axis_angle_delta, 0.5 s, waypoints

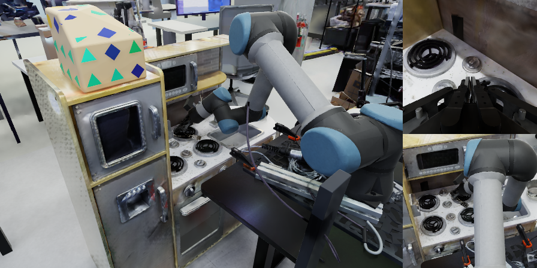R 761 90 57, 57 45 -68, 65 -76 5, 4. Camera -151 709 703, 65 -55 -52, -64 -77 0

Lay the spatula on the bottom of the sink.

position: -9.6 -14.7 0.8; rotation: -0.06 0.05 1.00 20.8; gripper: 0.0
